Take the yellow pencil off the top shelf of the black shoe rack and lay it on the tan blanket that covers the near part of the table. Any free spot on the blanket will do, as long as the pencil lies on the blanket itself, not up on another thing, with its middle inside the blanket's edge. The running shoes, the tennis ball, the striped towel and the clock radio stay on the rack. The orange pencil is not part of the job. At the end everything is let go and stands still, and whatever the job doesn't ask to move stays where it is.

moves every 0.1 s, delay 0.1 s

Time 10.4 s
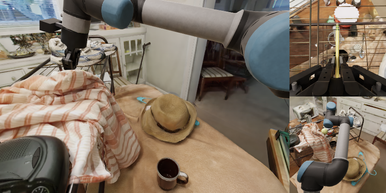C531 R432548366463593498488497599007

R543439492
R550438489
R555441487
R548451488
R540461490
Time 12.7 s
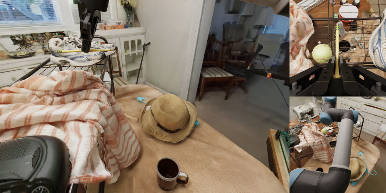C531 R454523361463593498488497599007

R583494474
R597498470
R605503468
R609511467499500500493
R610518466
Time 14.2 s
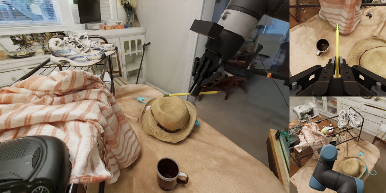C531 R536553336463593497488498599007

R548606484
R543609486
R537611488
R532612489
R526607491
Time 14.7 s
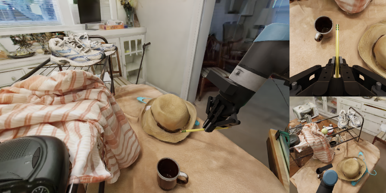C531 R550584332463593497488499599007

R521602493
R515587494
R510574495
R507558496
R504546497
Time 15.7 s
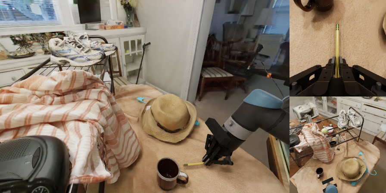C531 R556623330462593497488499599007

R501506499
R501504499
R500503500
R500502500
hold
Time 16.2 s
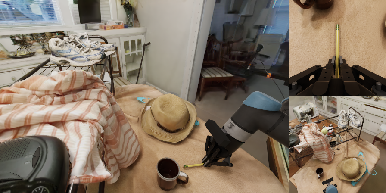C531 R556624330463593497488499599007

hold
hold
hold
R499500500499500500514
R498499500499500500514
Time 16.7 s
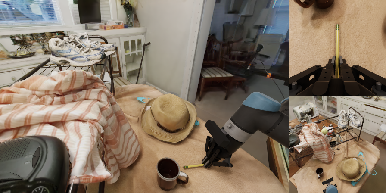C531 R556625330463593496488499599007

R499499500499500500514
R499499500500500500514
R502493501500500500540
R504486501500500500540
R512468502500500500540
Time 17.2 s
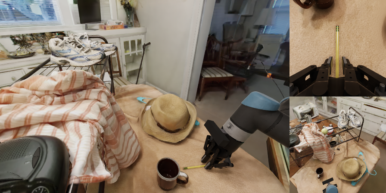C531 R556625330463593495488500599021

R519451503500500500540
R525437503500500500540
R529429503501500500537
R526437502501500501525
R522447501501500501524
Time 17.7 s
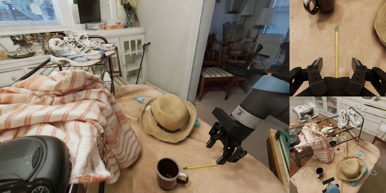C531 R562610331463593495488501599063

R515465500500500501519
R509479500500500500509
R505489500
R502494500
R501497500
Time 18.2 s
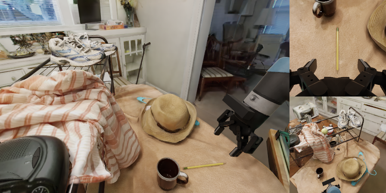C531 R566600331463593495488500599085

hold
hold
hold
hold
hold
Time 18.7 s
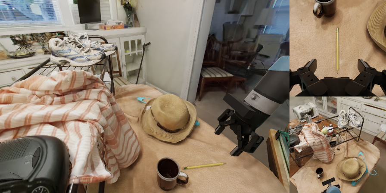C531 R566599331463593495488500599085

hold
hold
hold
hold
hold
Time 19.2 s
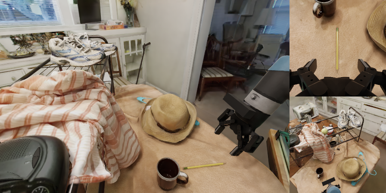C531 R566599331463593496488500599085

hold
hold
hold
hold
hold
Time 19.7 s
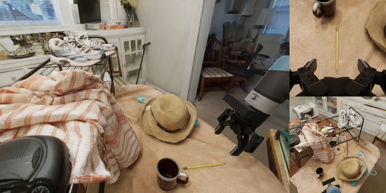C531 R566599331463593496488500599085

done
